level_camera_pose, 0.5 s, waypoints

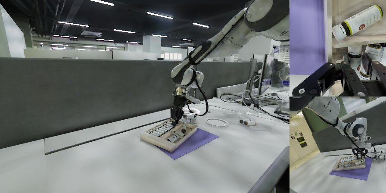R 179 338 795, -21 95 -24, -63 -32 -71, 23. Camera 361, 0 21 98, 100 1 0
R545584449479595476437468429023

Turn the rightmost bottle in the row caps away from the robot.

R547574451478595479431470435000
